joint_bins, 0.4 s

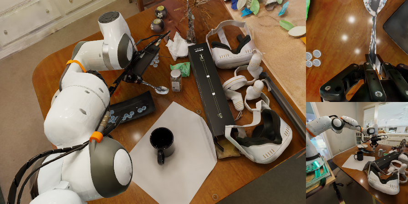R joints -10 66 -18 -48 13 114 -62, 749 -272 52, -3 -9 -100, -64 77 -5, 15. Camera 128 -244 866, 52 -5 -85, -32 -94 -13

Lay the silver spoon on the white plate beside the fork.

128 129 128 129 128 127 128 0
